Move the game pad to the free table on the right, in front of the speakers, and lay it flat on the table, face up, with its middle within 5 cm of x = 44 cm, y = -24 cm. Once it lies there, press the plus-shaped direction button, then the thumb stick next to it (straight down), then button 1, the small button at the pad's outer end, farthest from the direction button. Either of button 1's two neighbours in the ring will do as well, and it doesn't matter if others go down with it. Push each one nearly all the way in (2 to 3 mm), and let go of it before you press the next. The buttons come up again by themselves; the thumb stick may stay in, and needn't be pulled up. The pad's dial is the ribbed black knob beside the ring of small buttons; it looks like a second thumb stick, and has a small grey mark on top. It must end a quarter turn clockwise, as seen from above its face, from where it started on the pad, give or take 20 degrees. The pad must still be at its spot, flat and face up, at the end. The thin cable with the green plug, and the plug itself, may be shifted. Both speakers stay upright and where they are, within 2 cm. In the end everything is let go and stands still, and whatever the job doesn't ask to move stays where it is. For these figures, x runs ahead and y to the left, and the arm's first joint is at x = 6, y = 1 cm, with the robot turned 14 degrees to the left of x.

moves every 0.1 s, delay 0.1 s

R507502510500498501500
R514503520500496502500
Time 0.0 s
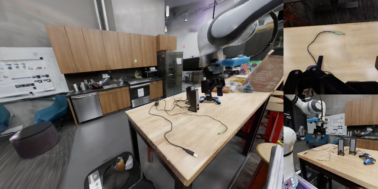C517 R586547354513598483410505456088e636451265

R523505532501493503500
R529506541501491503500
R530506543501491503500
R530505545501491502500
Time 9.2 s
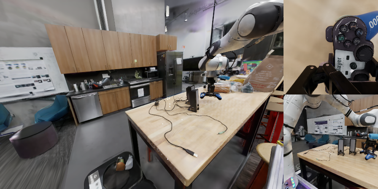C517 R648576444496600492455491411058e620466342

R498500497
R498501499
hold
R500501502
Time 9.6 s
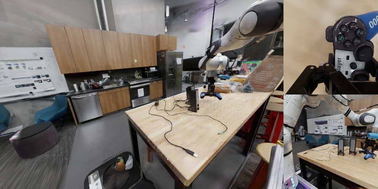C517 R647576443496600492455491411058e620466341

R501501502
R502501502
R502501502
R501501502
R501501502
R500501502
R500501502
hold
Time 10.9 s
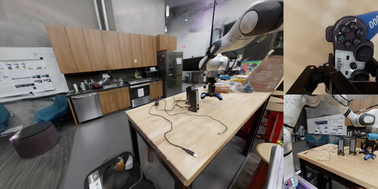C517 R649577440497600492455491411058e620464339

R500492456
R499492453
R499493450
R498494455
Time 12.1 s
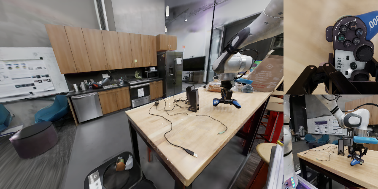C517 R650580406497600491455491411058e625451315

R500507474
R501508483
R502508491
R502507497
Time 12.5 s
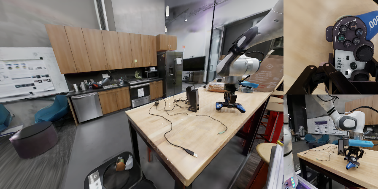C517 R650584399497600491455491411058e627450312

R503505501
R503505503
R503505505
R503506505
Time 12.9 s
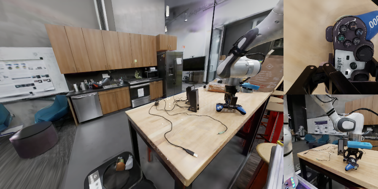C517 R650585398497600492455492411058e627450312

R503507506
R502507507
R502507508
R502507509500501502530
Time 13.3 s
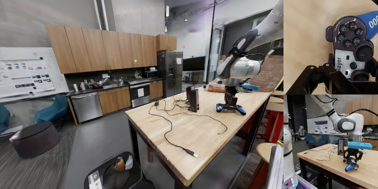C517 R650586398498600492455492411058e626450313

R502507510500501502530
R502505510500501502530
R502503510500500501523
R503488512500500501514
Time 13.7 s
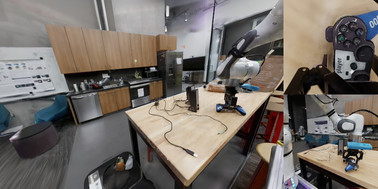C517 R650587398497600492454492411083e626450313

R503475514500500501505
R502463514
R500454511
R493459512498501501460
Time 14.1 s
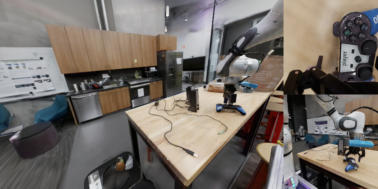C517 R650580402497600493455493411089e627450311

R488469512498501501460
R485480512498501501460
R489490508498501500460
R491496507497501500460
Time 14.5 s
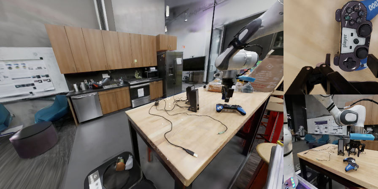C517 R646573406496600494455493411057e627449308

R493499506497501500460
R494500507497501500460
R494501508497501500462
R494502509497501500471
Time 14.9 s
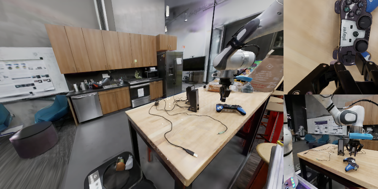C517 R643573406496600494456493411019e626449309

R494503510497502500481
R494503510497502501490
R496503509497502501500
R498502508498502501500
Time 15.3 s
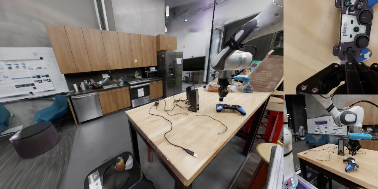C517 R642574407497600494456493410000e626449309

R499501507498502501500
R499501507498502501500
R499500507498502501500
R499500507498502501500
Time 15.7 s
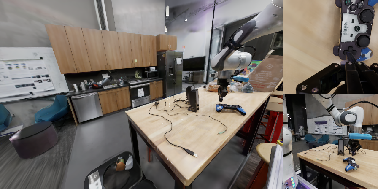C517 R642574408497600494456493411000e625449310

R499501505498502501500
R500501504
hold
hold
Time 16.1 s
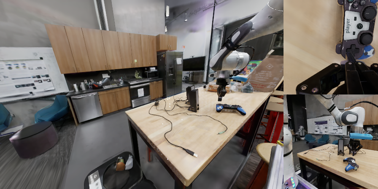C517 R641574409497600492454492411000e625450312

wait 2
R500499498
R500499498
R500499498
R500499498
R500499498
R500499498
R500499498
R500499498
R500499498
R499499498
R499499498
R499499498
hold
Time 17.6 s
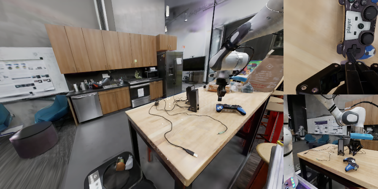C517 R641574410496600492454491412000e625450313

hold
hold
hold
hold
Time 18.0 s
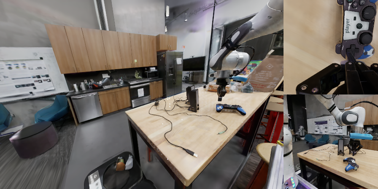C517 R641574409496600492454491412000e625450312

hold
R499501491
R498502480
R498504483
R500504490
R502505499
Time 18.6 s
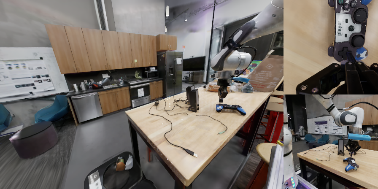C517 R640575404495599491455489412000e626449310

R504507505
R504508506501499498500
R504510506
R504512506
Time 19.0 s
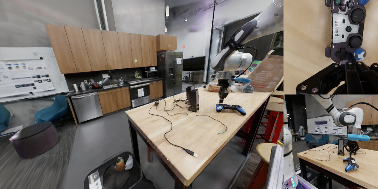C517 R640575404495599491455489412000e626449309

R504514506
R504515505
R504515505
R503515505
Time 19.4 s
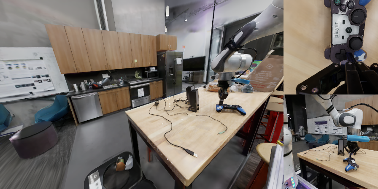C517 R640577403495599491455490412000e626449310

R503515505
R503514505
R503514505
R504500507
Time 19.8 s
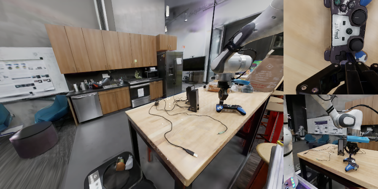C517 R640578403495599491455490411000e626449310

R504485510
R507480504
R510476498
R515482486
R518489477
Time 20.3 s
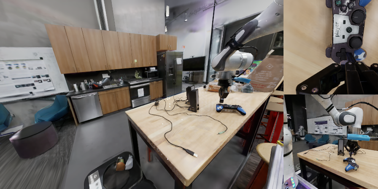C517 R641573403495600492455491411000e626448307

R514499480
R508505486
R504508493
R503509499
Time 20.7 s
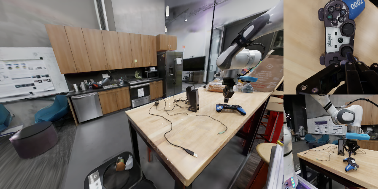C517 R644573398495599491454489412000e628448303

R504509501
R504510503
R504511503
R504511504
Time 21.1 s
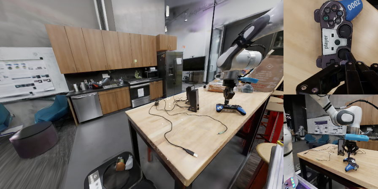C517 R643575397495599491454489412000e628448303

R504513504
R504514503
R504514503
R504513503
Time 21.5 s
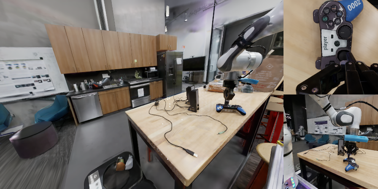C517 R643576397495599491454490412000e628448303

R505501506
R505489508
R518487504
R531486500
R543490494
R549495490
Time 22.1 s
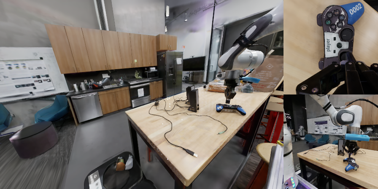C517 R648573397495600492454491412000e629447302

R537497493
R533501493
R528504494499497499500
R528505494499497499500
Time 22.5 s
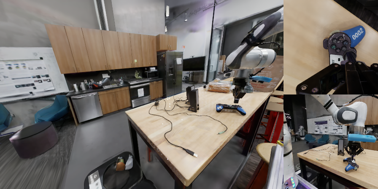C517 R658573394495600493453491412000e630447301

R522510496499497499500
R515514498499497498500
R510516500499497498500
R508516503500498498500
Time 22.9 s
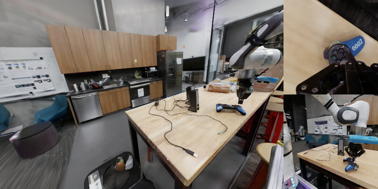C517 R661575391494599492454490412000e631448301

R508515504
R507514505
R507513505
R506513505
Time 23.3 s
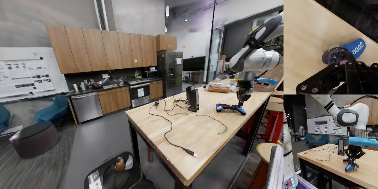C517 R662577391495599491454490412000e631448302

R506514504
R505515504
R505513504
R505513504
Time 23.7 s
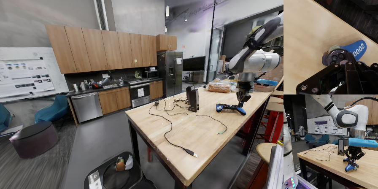C517 R662578391495600491454490412000e631448303

R505513504
R505513504
R505513504
R505513504
R505513504
R505513504
R505513504
R506500505
R506488506
R499484507500498499538
R491481507500498499538
R484485507500498499535
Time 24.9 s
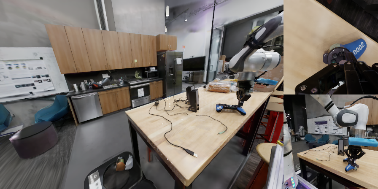C517 R661576391495600492455491411012e631448302

R481490506500499499526
R482494504499500498517
R485498502499500498508
R491499501
